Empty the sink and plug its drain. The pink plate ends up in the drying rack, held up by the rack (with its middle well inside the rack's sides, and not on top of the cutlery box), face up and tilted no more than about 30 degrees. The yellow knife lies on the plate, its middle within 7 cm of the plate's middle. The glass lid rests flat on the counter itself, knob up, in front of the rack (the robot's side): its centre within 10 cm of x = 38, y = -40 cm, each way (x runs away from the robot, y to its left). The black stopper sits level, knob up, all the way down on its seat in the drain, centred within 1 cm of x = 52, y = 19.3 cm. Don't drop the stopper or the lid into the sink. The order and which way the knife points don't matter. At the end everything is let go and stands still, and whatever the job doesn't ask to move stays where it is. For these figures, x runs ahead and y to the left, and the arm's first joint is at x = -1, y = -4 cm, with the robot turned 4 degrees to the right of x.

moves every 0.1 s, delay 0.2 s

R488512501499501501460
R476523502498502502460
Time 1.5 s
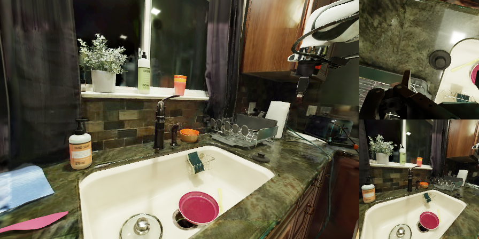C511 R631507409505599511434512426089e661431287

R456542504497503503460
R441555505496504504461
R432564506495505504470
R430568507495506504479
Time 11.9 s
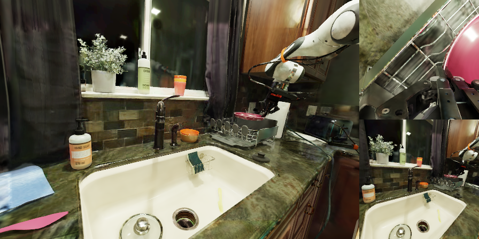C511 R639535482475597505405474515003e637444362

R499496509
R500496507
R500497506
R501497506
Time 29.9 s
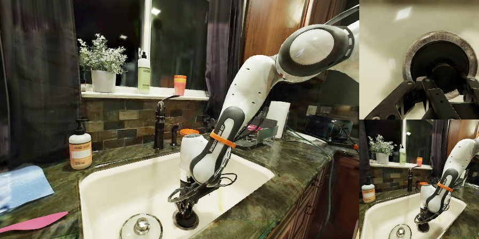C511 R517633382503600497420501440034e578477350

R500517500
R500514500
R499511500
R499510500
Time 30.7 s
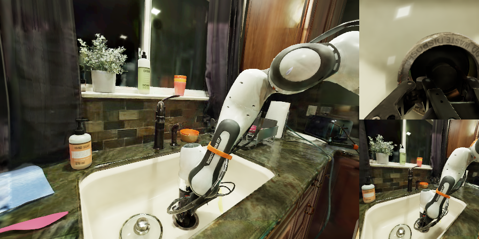C511 R517642382503600497420500441034e576485352

R499505500
R499503500
R499503500
R499503500
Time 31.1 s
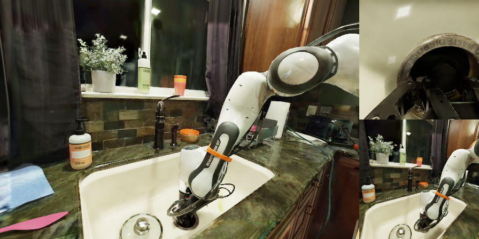C511 R517644382503600497420500441034e575486352

R499503500
R499503500
R499503500
R499503500
R499503500
R499503500
R499503500
R499503500
R499503500500500500514
R499503500500500500511
R499503500500500500511
R500502500500500500505
hold
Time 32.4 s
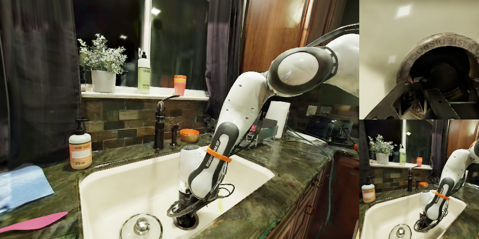C511 R517644382503600497420501440043e575487352

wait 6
R501487499
R501473499
R500452498
R501431497
R497420477501503500527
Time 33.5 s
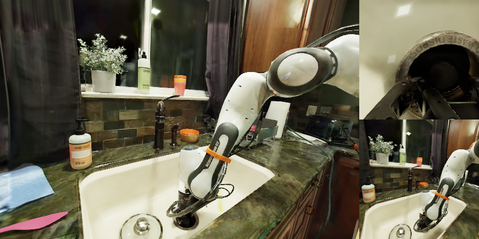C511 R516644382502600498420500440045e575486351

R494417458501506501527
R485426435503510501524
R478437423504512502515
R463451430506514503506
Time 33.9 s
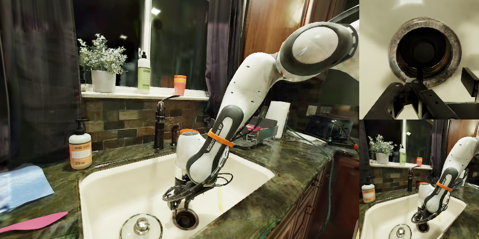C511 R509627379498600501418499442062e577475346

R449462442507516504500
R444475468506515504500
R441485489505514503500
R452493504504511502500
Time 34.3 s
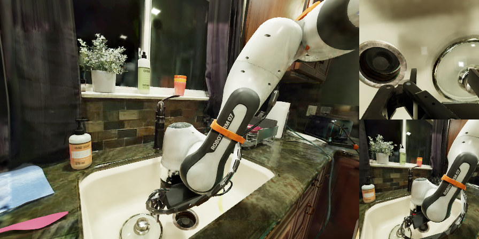C511 R494614358494600508412498452072e574467329

R461500511503509501500
R477503510501506500500
R489503506500505498500
R496500503499503498500
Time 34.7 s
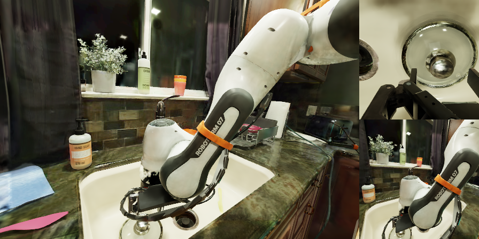C511 R480611357490599513408496460072e570471322

R500497501499503498500
R501495500499503498500
R503495499499502498500
R503495499
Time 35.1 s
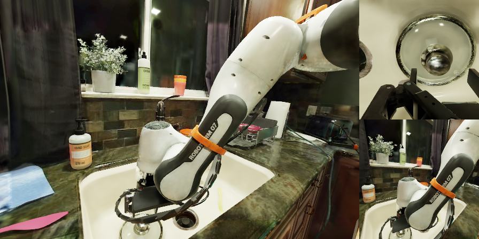C511 R477613358490598514408496462072e568474322

R503496499
R503497499
R502497499
R502497499
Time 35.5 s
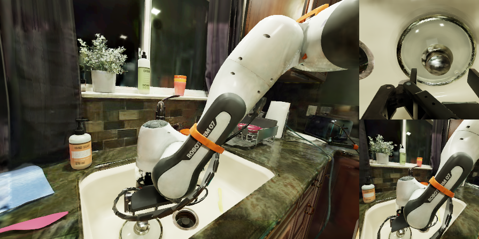C511 R477612358492599514407497463072e568474322

R502497499
R502497500
R502498500
R503499500
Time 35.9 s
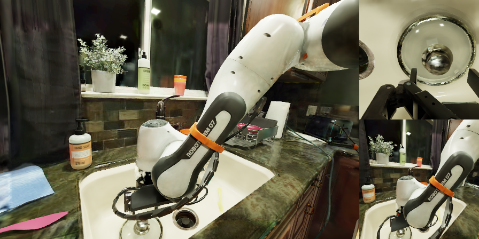C511 R477612358492599514407497463072e568474322

R503500499
R503501499
R502501499
hold
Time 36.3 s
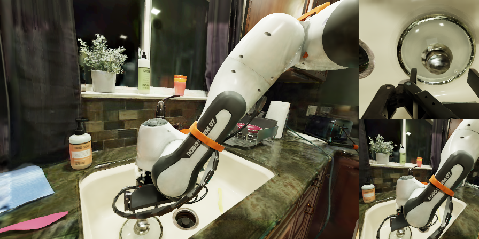C511 R477611358492599514407498463072e569473322

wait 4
R497511503
R494522505
R492532507
R489540509
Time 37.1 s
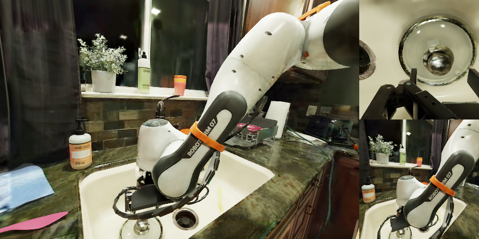C511 R478612358492599514407498463072e568474322

R486539510
R484536509
R484529508
R484522506
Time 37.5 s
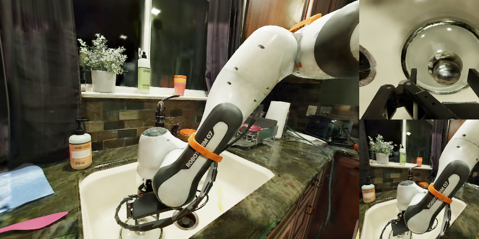C511 R479619358494599514407500463072e567478322

R485516505
R486512504
R487510504
R488509503
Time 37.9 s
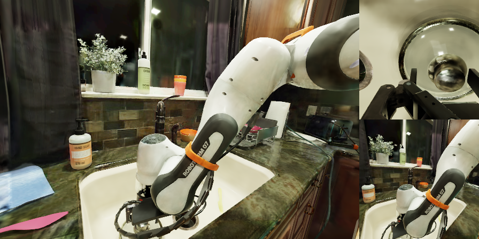C511 R478623359494599514407500463072e565482323

R490508503
R493507502
R495504501
R497501499
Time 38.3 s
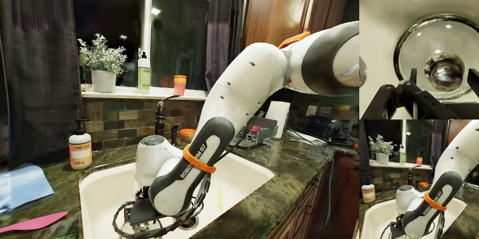C511 R476625360492599514407498463072e565485324

R499499499
R501497498
R502498499
R503498499
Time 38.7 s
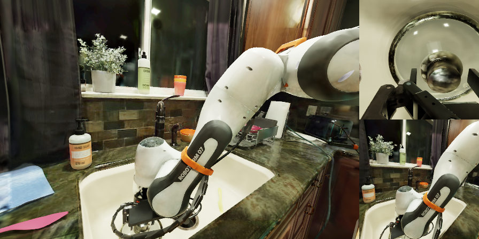C511 R475626360491599514407497463072e564487324

R503498499
R503498499
R503498499
R503498499
R503498499
R503498499500501499460
R503498499500501499460
R503498499500501499460
R503498499500500499460
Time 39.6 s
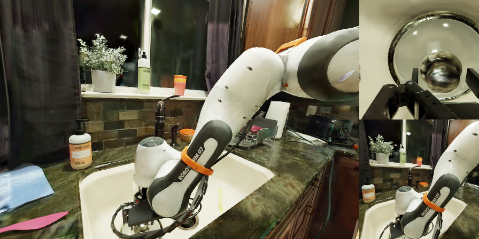C511 R475626360491599514407497463064e564487324

R503498500500500499460
R504502500500500499460
R502501500500500499460
R502501500500500499460
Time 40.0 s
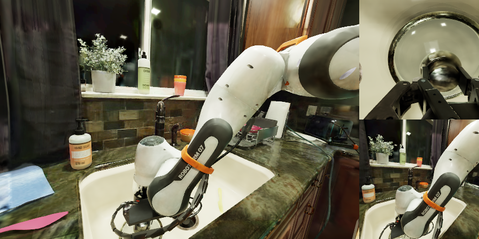C511 R475625360491599513407497463043e564486324

R502501500
R502501500
R502501500
R501501500
R509492496
R517483491
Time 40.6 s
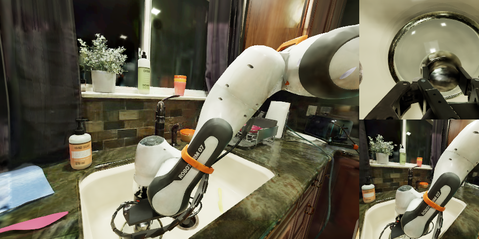C511 R475625360492599513407497463043e565485324

R534466491500502500490
R545449493500503501490
R556434507499507502490
R564426519497511503490
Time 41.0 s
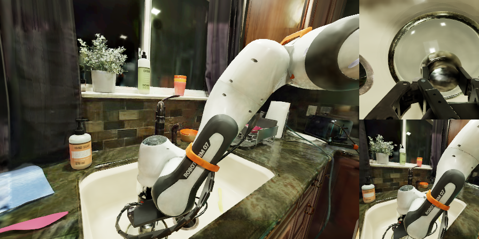C511 R481624358495599513407500463043e566480323

R569424529497513503490
R571425534496513504490
R572428535496513504490
R571430534496512504490
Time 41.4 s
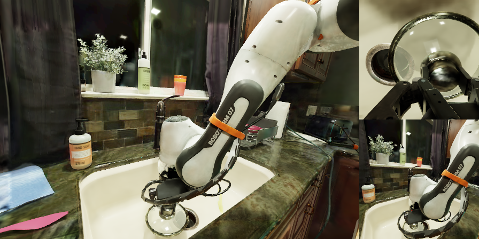C511 R500607363498599511404501473043e576461324

R572433532496512504490
R572435530496512503490
R574438528496512503490
R575440527496512503490
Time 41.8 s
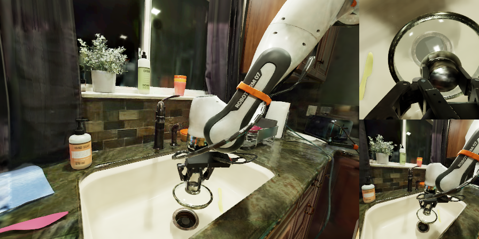C511 R523591374500600507401501486043e593444327

R576444526496511504490
R578447526497511504490
R579450526498511504490
R580452527499511503490
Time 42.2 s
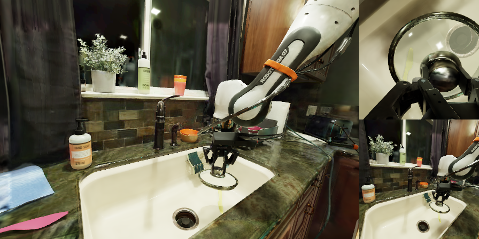C511 R547578382501600501400501500043e613433327

R580453530499511503490
R580455534499511503490
R579457541500512503490
R579459546502513503490
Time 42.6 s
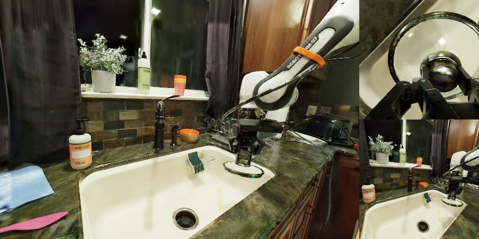C511 R574569388502600495401503513043e633428324

R578463553505518501490
R577466557508522498490
R576470563510526496490
R576473568511528495490
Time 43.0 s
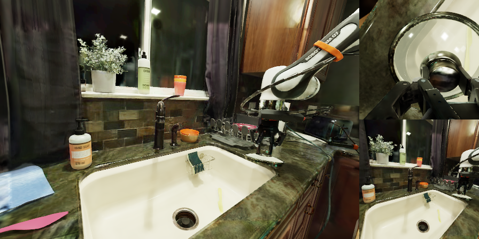C511 R599561397501600492404503528043e648426319

R575474575511529494490
R576475580511530493490
R577477584511530492490
R579480587511530490490
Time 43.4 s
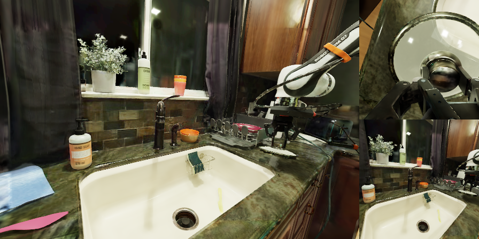C511 R621557410502600497415503552043e652427317

R579487587511530489490
R578492587511531489490
R562513576509523490490
R546531565508516492490
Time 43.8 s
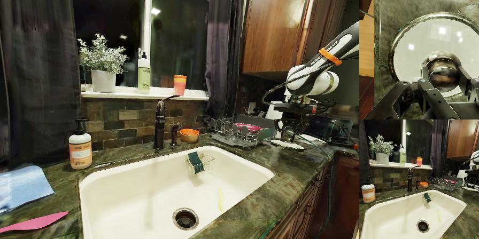C511 R643553426507600501434504575043e648427323

R528538550506509494490
R517537541506504494490
R511525535505500495490
R507514533506499496490
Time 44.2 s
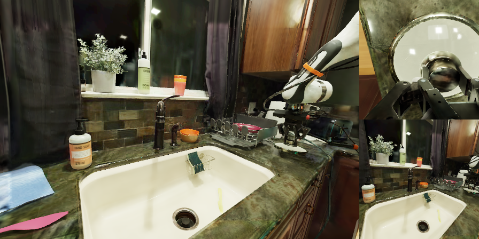C511 R655563435512599502448504585043e640430336

R506504532506499498490
R506499532507499499490
R507499528506499499490
R507500526505499498490
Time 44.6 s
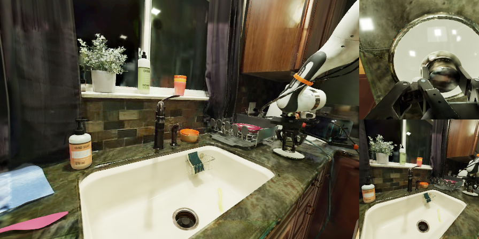C511 R656570437514599502449505586043e635433343

R506501525505499498490
R506502524504498498490
R506502524504498498490
R506502523504498497490
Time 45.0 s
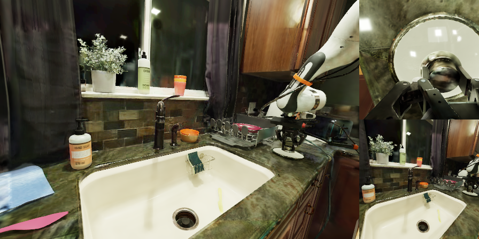C511 R656570438513599503449504586043e634433344

R506502523504499497490
R506502523504499497490
R506502522504499497490
R506501520503499498490
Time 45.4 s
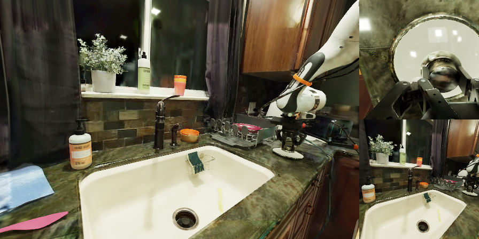C511 R656570438513599504449504586043e634434344

R505501514
R503501508
R502501503
hold
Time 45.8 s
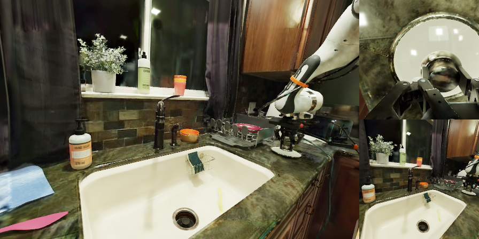C511 R657571443515599506448502585043e633435347

R500501497
R499501497
R499501497
R499501497
R499500497
R499500497
R499500497
R499501497
R499501497500500500519
R499500497500500500519
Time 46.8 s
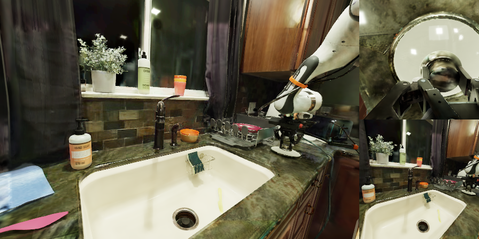C511 R658571445515599507448502585043e633436348

R499500497500500500519
R499500497500500500512
R498498498
R498498498
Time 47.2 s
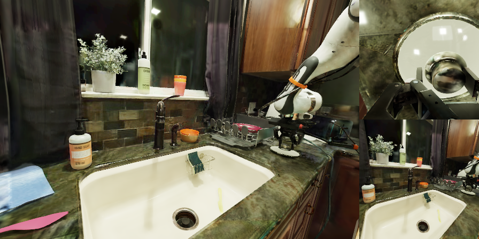C511 R658571444516599506448503585060e633436348

R498498498
R498498498
R498498498
R498498498
R498498498
R498498498
R499484498
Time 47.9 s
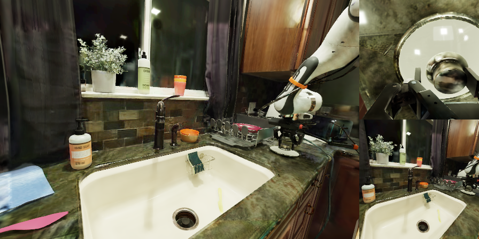C511 R658571444515599507448502585062e633436348

R500471499
R493452495500500500476
R485437490499499501476
R461449477499494502480
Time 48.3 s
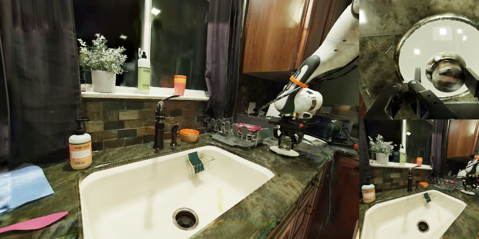C511 R657569444516598507447502585060e634434345

R441467465498490503489
R427488455498488503500
R421501450497487503500
R421506451497486502500
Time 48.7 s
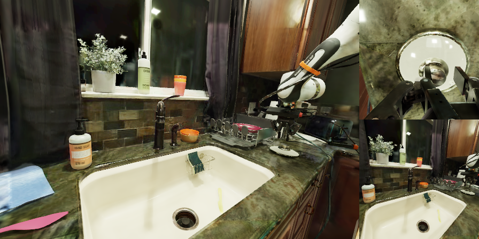C511 R645557439514599508440502580038e639429334

R423507454498486502500
R424511460499486502500
R425515465499486502500
R426526473499486502500
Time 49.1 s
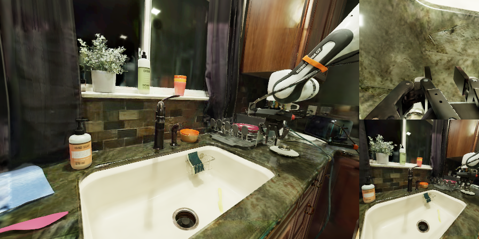C511 R619560423510599506428503569038e640428327

R426536479499486502500
R429551490499486502500
R432563499498485501500
R439574509498484501500
